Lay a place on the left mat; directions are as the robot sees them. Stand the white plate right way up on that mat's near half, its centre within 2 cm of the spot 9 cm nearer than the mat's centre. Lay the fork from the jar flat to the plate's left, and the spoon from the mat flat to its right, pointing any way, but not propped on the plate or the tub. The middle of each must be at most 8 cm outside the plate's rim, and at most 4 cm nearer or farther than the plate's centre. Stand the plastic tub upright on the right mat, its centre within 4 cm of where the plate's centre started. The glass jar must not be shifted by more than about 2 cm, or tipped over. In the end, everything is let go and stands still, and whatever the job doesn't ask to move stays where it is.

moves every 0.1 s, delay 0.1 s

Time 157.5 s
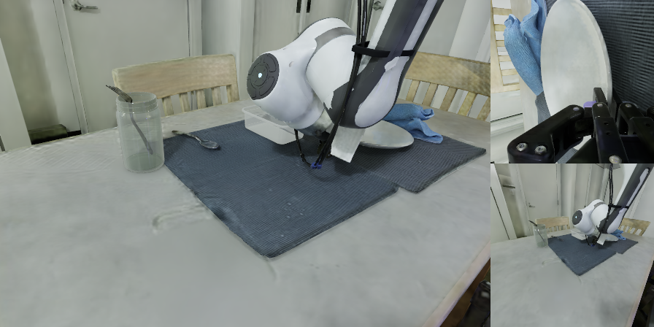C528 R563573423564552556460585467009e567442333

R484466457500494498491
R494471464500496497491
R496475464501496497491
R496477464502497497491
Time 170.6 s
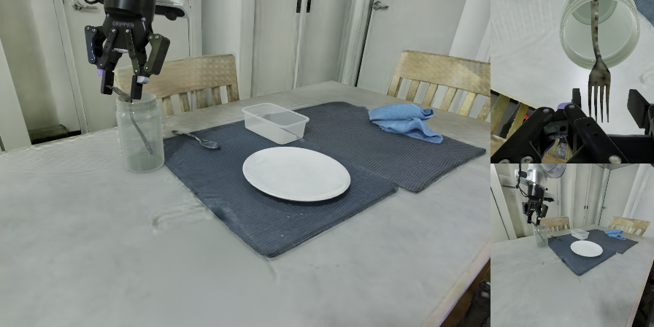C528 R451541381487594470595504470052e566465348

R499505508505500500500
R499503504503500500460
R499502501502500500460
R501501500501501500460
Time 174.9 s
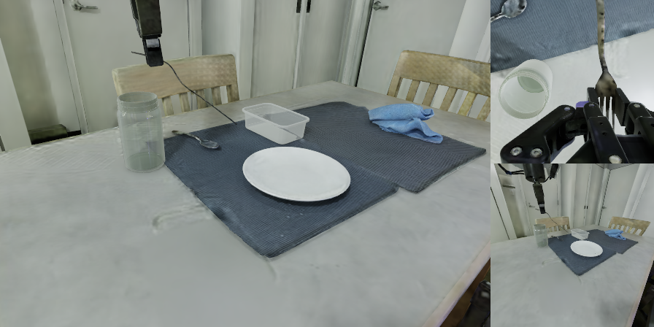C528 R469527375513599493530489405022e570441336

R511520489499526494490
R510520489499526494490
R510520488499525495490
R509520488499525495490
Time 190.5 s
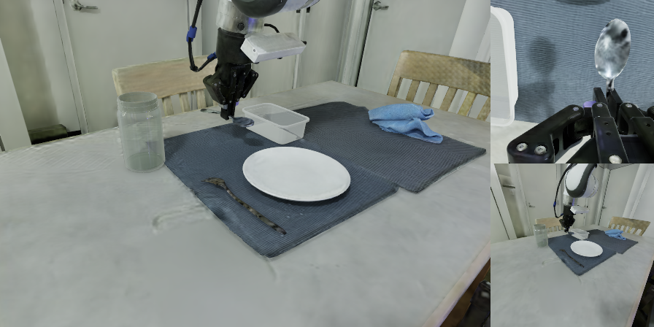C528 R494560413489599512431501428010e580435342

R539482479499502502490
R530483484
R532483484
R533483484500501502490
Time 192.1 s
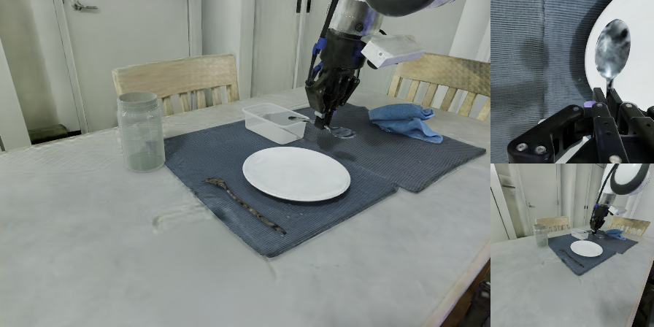C528 R540558398491599512424501436010e602414330

R528515514
R520512513
R512519513501498502490
R504524513501498502490
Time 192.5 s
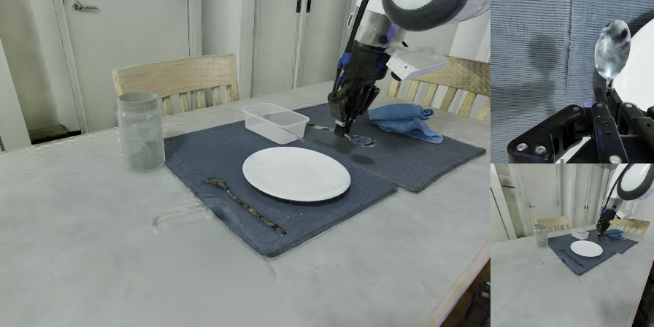C528 R551562399491599513423501436010e604414332

R499528513501498502490
R497526513500497502490
R494524514501497502490
R491520514501497502490
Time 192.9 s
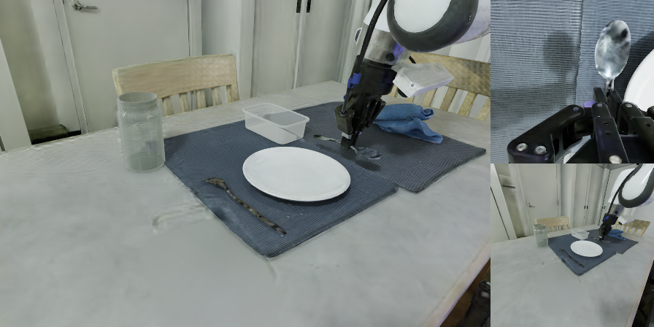C528 R554569399491599512422501437010e602417335

R488517514501497502490
R488515514501497502490
R487514515501497502490
R487513516501497502490
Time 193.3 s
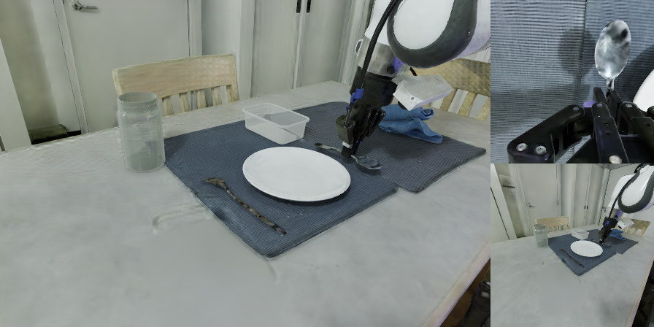C528 R555573399491599512422501437010e601419338

R487514516501497502490
R487513516501497502490
R487511516501497502490
R486508517501497502490
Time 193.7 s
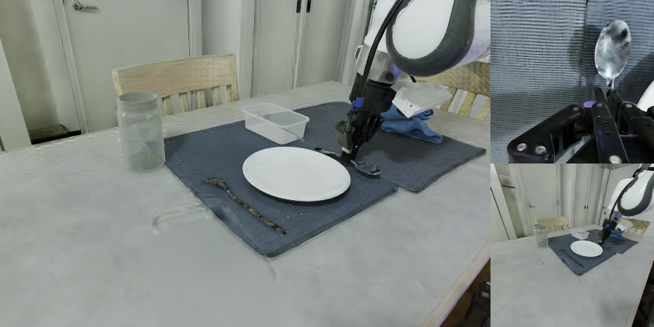C528 R555576398490599512422500437010e600420340

R486505517501497502490
R486504516501497502490
R487504516501497501490
R487504515501497501490
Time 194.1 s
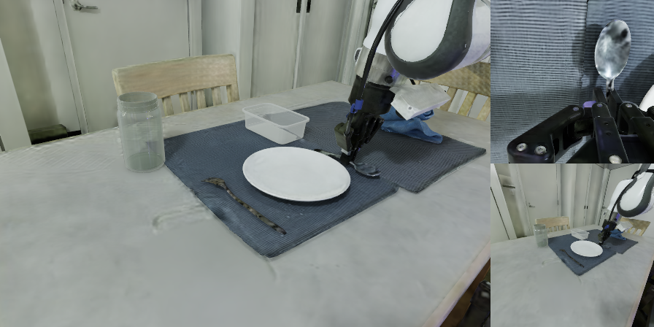C528 R555576399490599513422500437010e599421341

R488504513501497501490
R490503509
R494502505
R497500502
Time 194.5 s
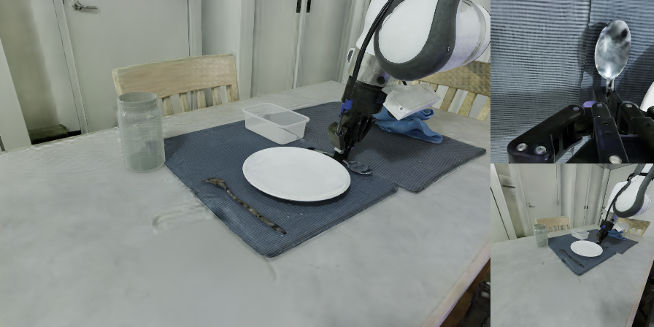C528 R552577402489599513424500435010e598423343

hold
R501499498
R502499498
R502499498
R502499498
R502499498
R501499498
R501499498
R501499498
R502499498499500500514
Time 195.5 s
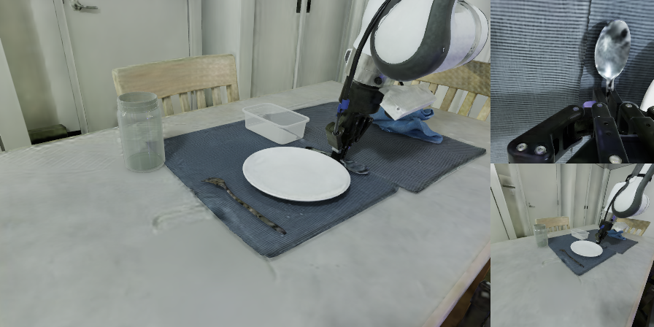C528 R551578403489598513424500435010e598424343

R501499498499500500512
R502499498499500500512
R501499498
R501498499
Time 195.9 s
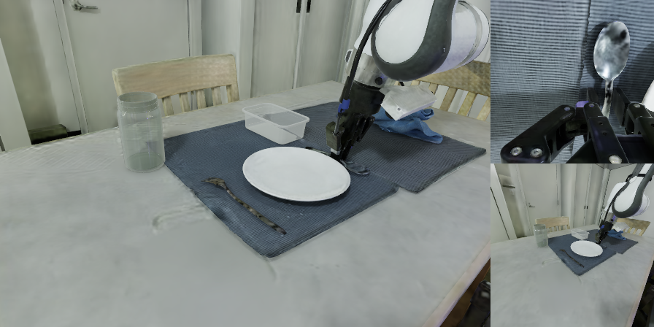C528 R552578403489599513424500435022e598424343

R500498499
R500498500
R501498500
R501498500
R500498500
hold
R500480500
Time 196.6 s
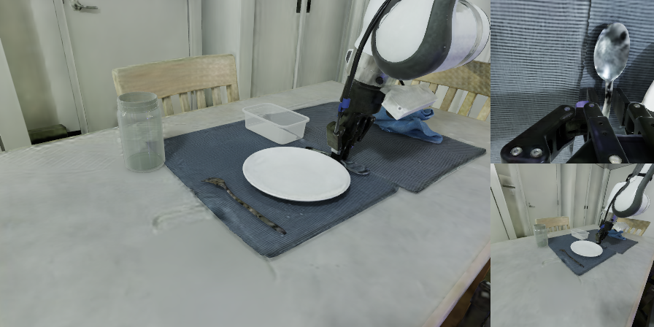C528 R552577403489599513424500435022e599423343

R500463500
R495449511
R490442521499500498500
R485455531498500497505
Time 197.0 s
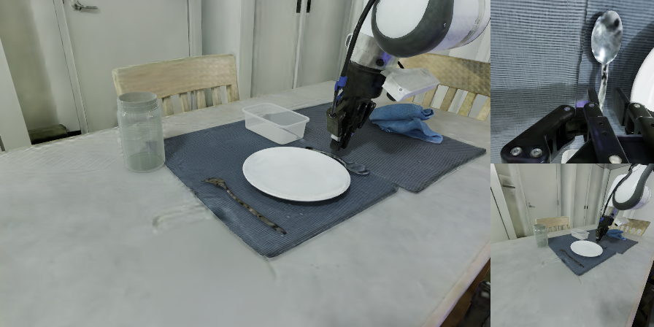C528 R551568404489599512424499435022e601419339

R480471540497500497505
R478487545497500497500
R477498548497500497511
R475504551496501497511
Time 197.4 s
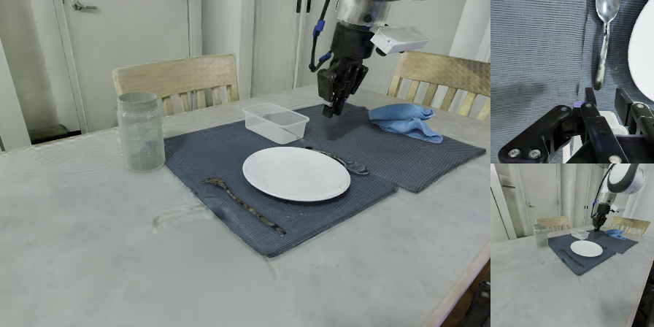C528 R546555413492599509424500435028e604416336

R474508553496501496508
R473508555496500496500
R473509557497500496500
R474509555497500496500
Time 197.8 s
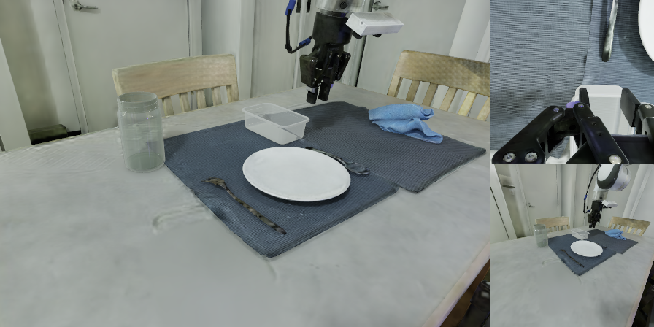C528 R540552424495600505424499435038e601421342

R480511545498500497500
R483512541499500497500
R486512537499501497500
R487511534499501497500
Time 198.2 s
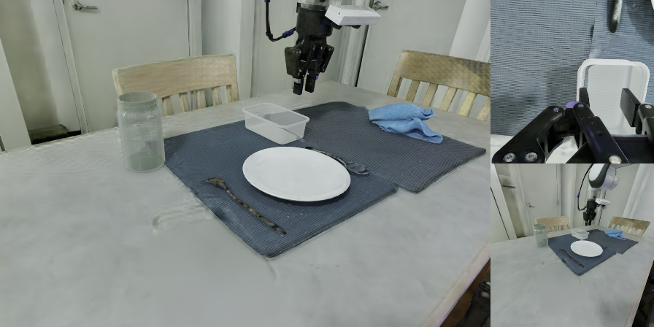C528 R535551434496600501424498435038e597428348

R489510532500501497500
R490511529
R492512525
R494512523500500497500
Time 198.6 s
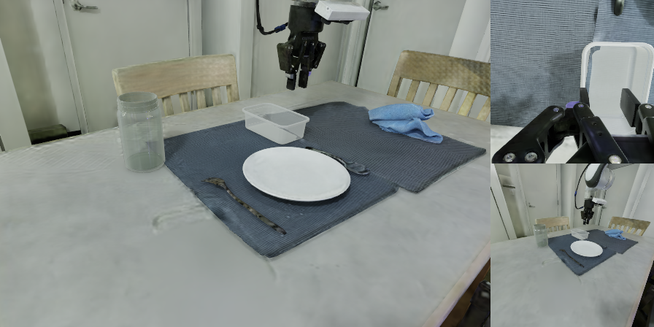C528 R532550440497600500424498435038e595432352

R495512522500500497500
R495511522501500497500
R495512522501501497500
R497513519501501497500
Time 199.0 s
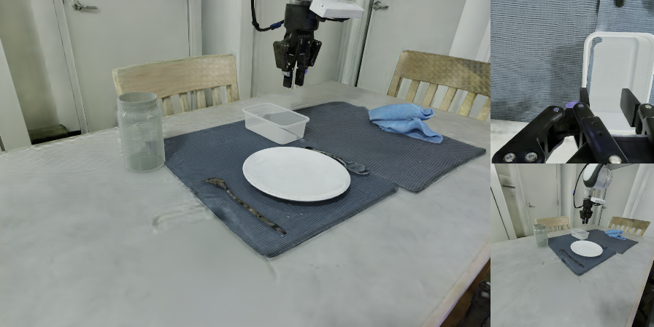C528 R530550443498600499424497435038e594435353

R498513516501501497500
R499513514502501497500
R500513512502500498500
R500513511502500498500
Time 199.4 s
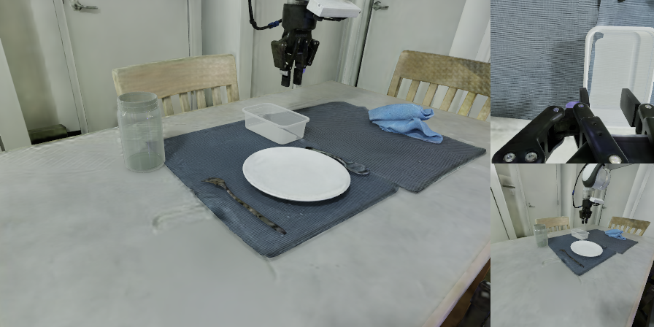C528 R529550444498600498424497435038e593437355

R500512511502500498500
R500511510502500498500
R500508508
R499505506
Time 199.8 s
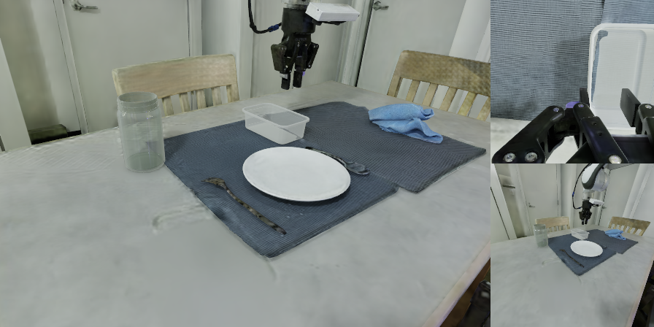C528 R530552446499600498424498435038e592439356

R499501504
R500499502
R501498501
R502498500
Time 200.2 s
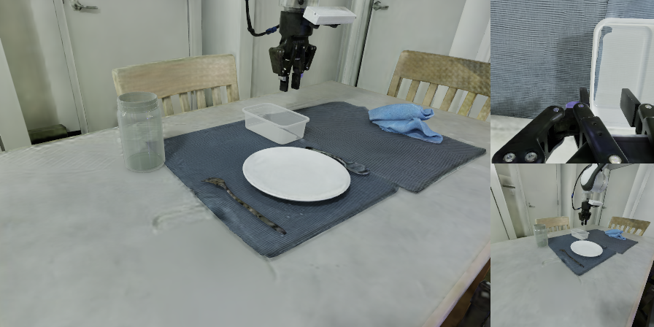C528 R529553447500600499424499435038e591440356

R502499499
R501499499
R501499498
R501499498
R501499498
R501499498
R501499498
R501512499
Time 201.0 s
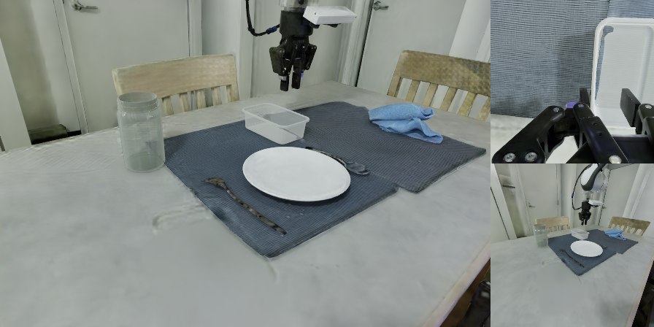C528 R529553447500600500424500435038e591440356

R501525500
R501525500
R500530501
R500530503
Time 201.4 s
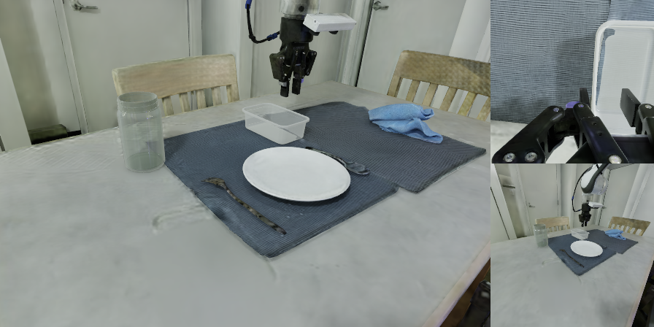C528 R530557447500600500424500435038e591441357

R499529504
R499526504
R499522504
R499519505
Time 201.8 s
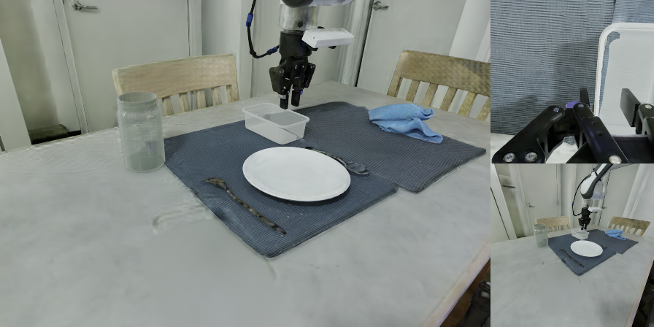C528 R530565446500600499424500435038e590444358

R498516505
R498515505
R498514506
R498515506
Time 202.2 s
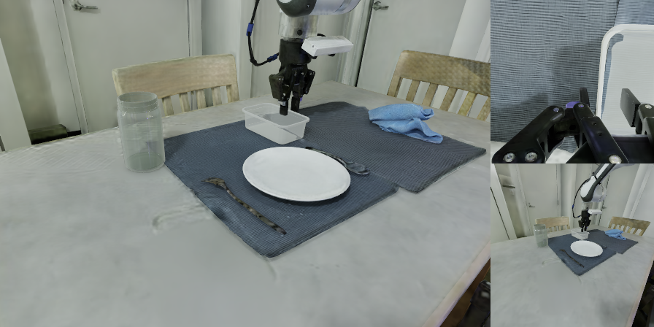C528 R530568446500600499424500435038e589446359

R498513506
R498510506
R497508506
R497506507
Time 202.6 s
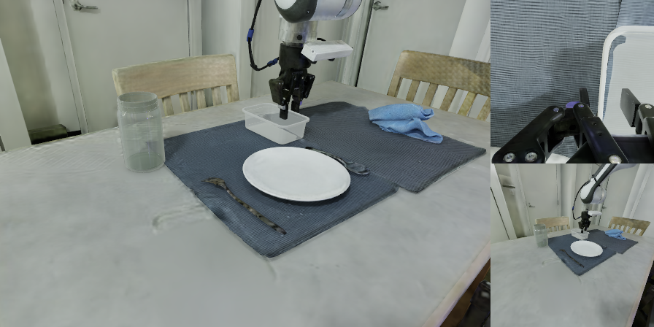C528 R530570446500600499424500435038e589447360

R497505507
R497505507
R498505506
R498504505500501500462
R499503503500501500462
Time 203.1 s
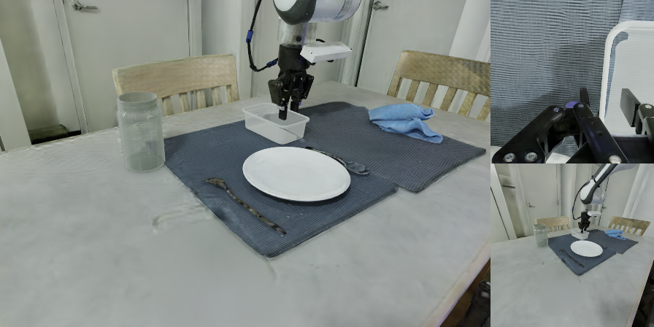C528 R530571447500600500424500435036e589448360

R499501501500501500465
R500499500500500500475
R501498499500500500484
R501498499500500500494
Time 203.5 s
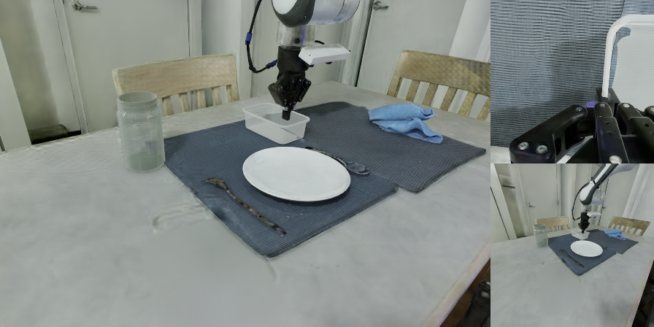C528 R529572448500600500424500436005e588450361

R502500497499500499495
R503501496
R503501496
R503501496
R503501496
R503501496
R503501496
R503501496
R503501496
R502501496
R502501496
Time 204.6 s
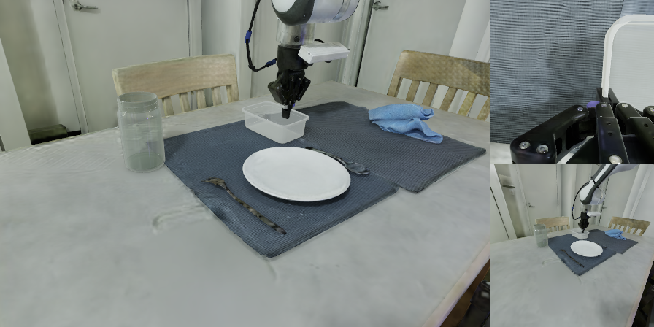C528 R529571448500600500423500436004e588450361

R502501497
R502502497
R501502498
R501502498
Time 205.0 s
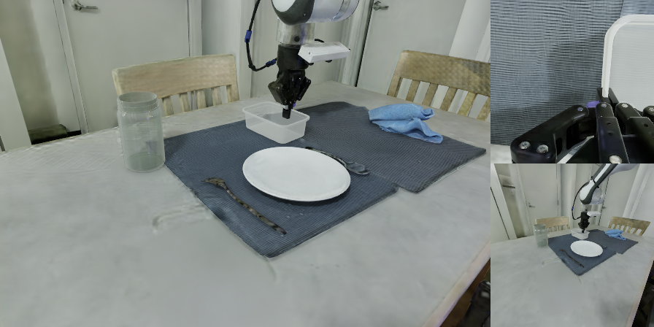C528 R530571448500600500423500436004e589449361

R501502498
R501502498
R501502498
R501502498
R501502498
R501502498
R501502498
R501502498
R503483498
R505464498
R522454496
R536446496
R546455495502500503497
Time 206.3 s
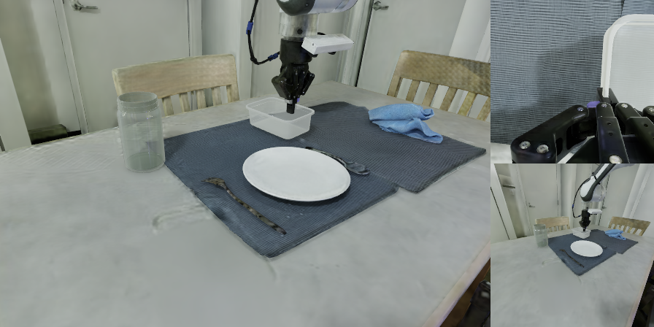C528 R533566447503600498423501436003e590446359

R550467493502499503497
R550478491502498503497
R531485494503497504497
R527487497504497505497
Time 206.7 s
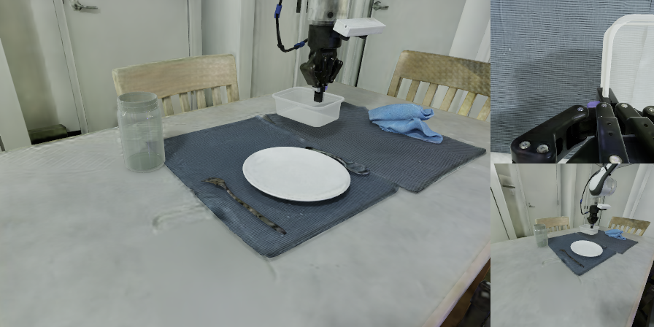C528 R549559444505600496422501437003e597435356

R528487498505497505497
R534487499505497505497
R525486502505498505497
R527485502505498506497
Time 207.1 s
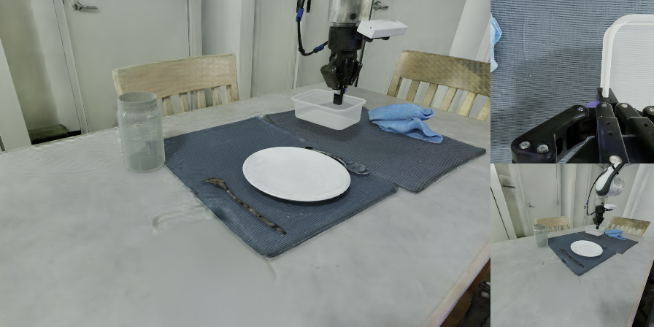C528 R560559442505600495423501437003e602431354

R529485502505498506497
R534486502505497506497
R524486503505498506497
R525488503506498506497
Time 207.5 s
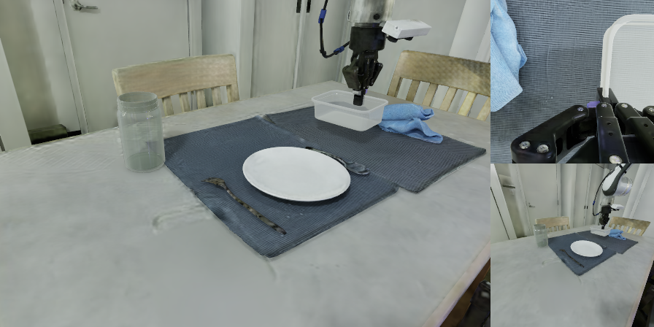C528 R572559440505600495423501436003e607427352

R526490503506498506497
R529492503506498506497
R524502504506499506497
R515509506506499506497
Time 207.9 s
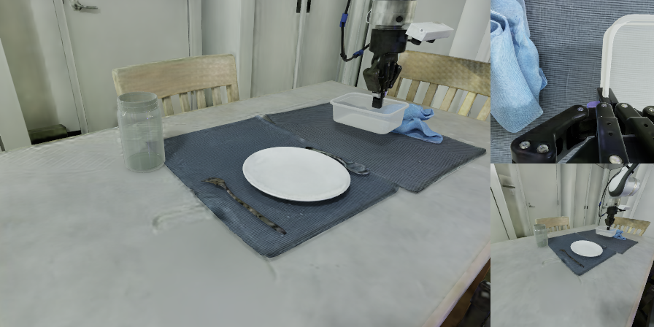C528 R583560438505600495423501436003e610424351

R505513507505499506497
R498510510505499506497
R493510513506499506497
R491509516506499506497
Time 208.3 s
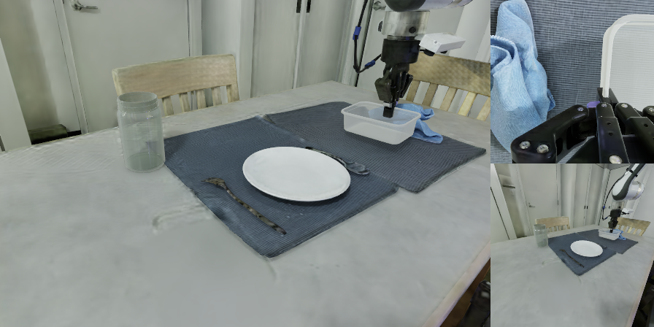C528 R588564435505600495423500436003e612425351

R491508517506499506497
R491507517506499506497
R491506518506499506497
R491506518505499505497
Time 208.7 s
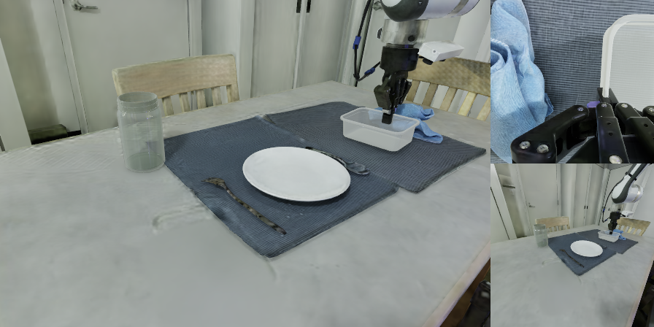C528 R588568435505600495424500435003e611426353

R491506518505499505497
R491504518505500505497
R491502519506500505497
R491502519506500505497
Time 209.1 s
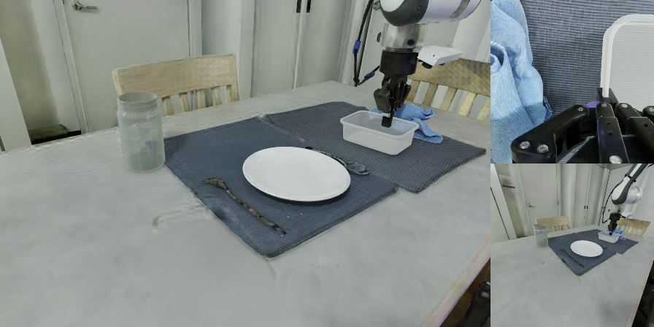C528 R588570435505600495424500435003e611427354

R491502519506500505497
R491502518505500505497
R491502518505500505497
R492501516505499505497
R494500513503499503497
R497499509
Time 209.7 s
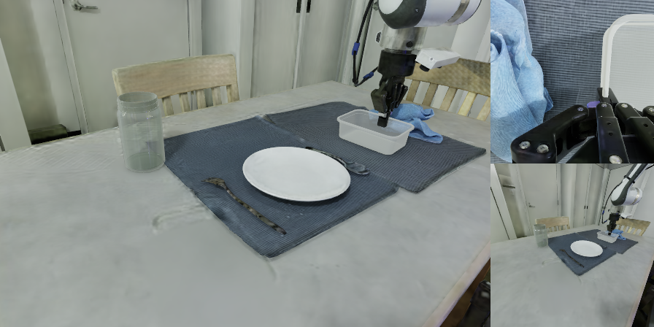C528 R586571438501600498424500435003e611428354

R498498506
R499498503
hold
hold
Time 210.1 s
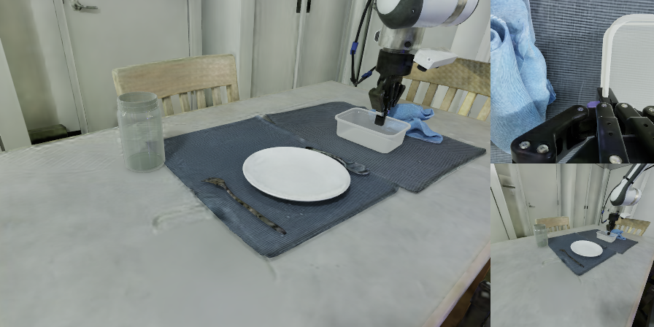C528 R586571440500600500424500435003e611428355

hold
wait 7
R500499499500500500531
R500499499500500500531
R500499499500500500529
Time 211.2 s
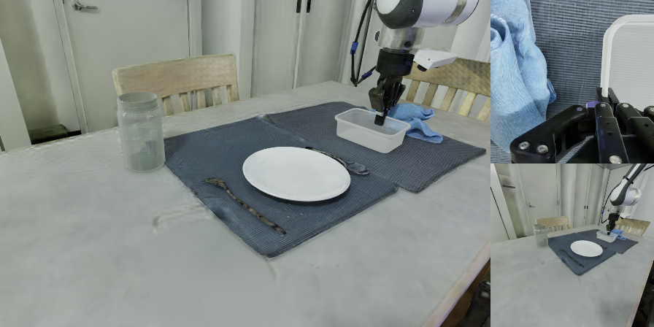C528 R586571440500600500424500435009e611428355

R500499499500500500519
R500499498500500500510
hold
hold
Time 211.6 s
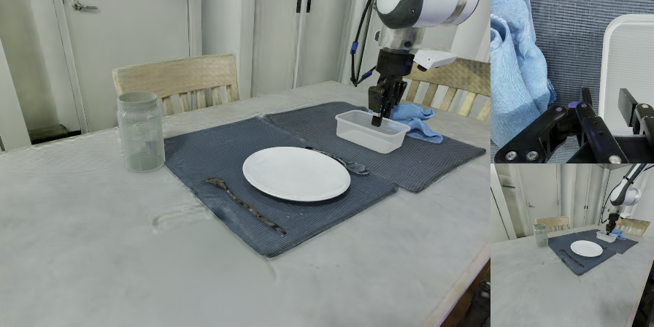C528 R586571440500600500424500435034e611428355

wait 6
R500478499500500500506
R500458500500500500506
R500436499500500500540
R501422497499500500540
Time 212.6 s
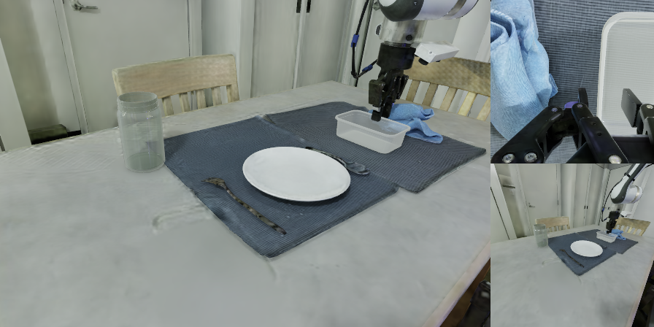C528 R585565441500600501424500435041e612426352

R502441494499500500540
R503465493499500499536
R503489493498500499526
R502503494498500499517
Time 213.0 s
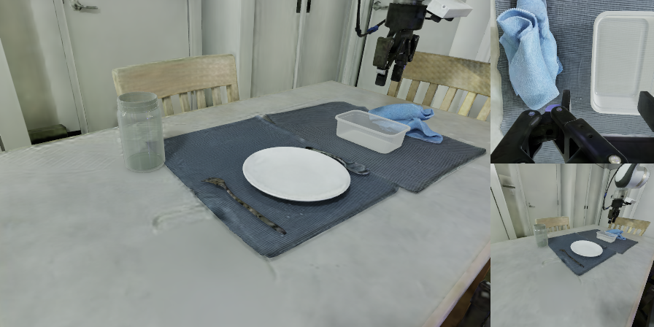C528 R585547441499600502424501435074e614418344

R502507496498500499508
R501505499
R500503501
R500502502
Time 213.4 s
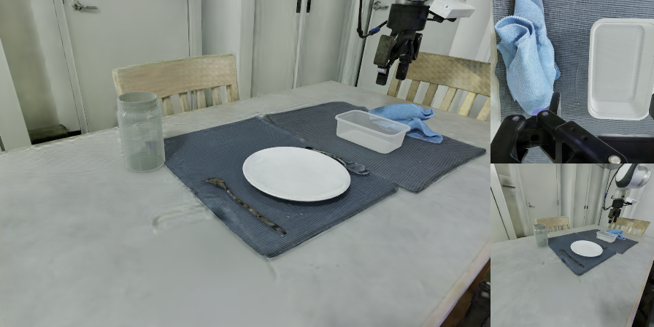C528 R586547439500600500424500435087e615418343

R500502503
R499502503
R499501504
R499500504
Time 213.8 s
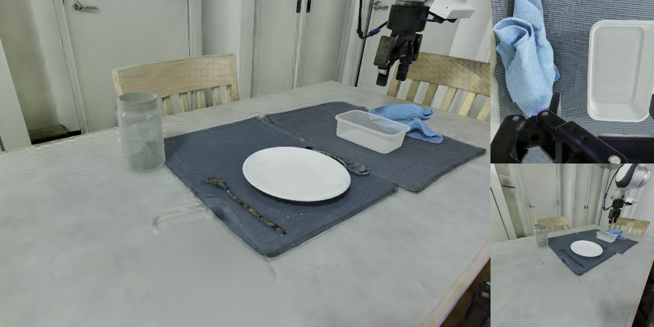C528 R586548439500600500424500435087e615418343

R499500504
R500500503
hold
hold
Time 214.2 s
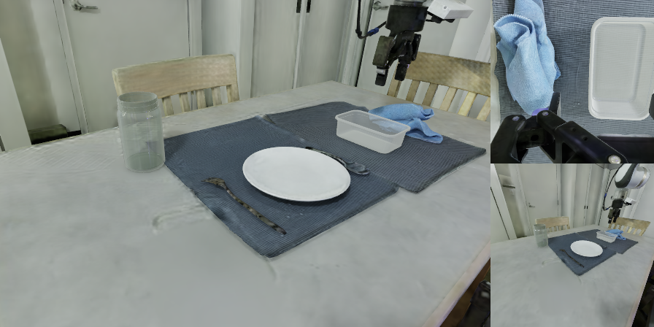C528 R586548440500600500424500435087e614418344

hold
hold
hold
hold
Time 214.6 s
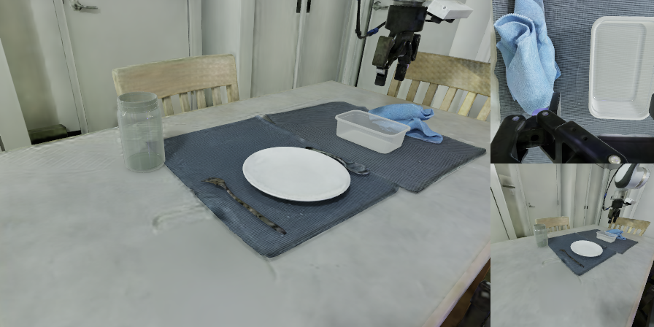C528 R586548440500600500424500435087e614418344

hold
hold
hold
hold
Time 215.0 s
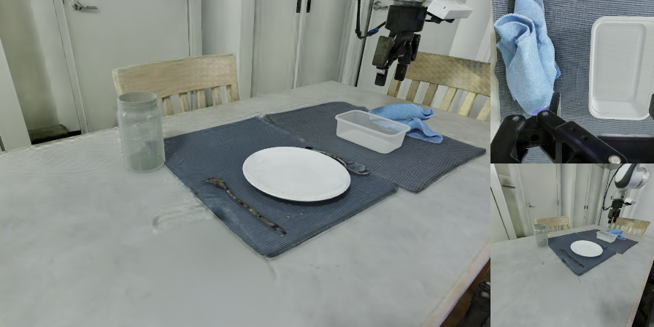C528 R586548440500600500424500435087e614418344

hold
hold
hold
hold
